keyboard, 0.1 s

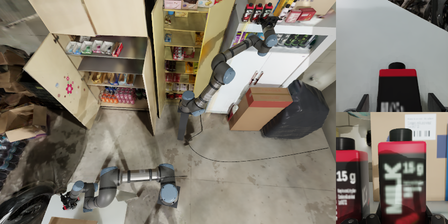R 799 815 1380, 8 -3 100, 100 1 -8, 51. L -879 1697 23, -51 75 -43, -64 0 77, 79. Camera 1725, 0 87 49, 100 0 0

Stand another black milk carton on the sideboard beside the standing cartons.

R> x40
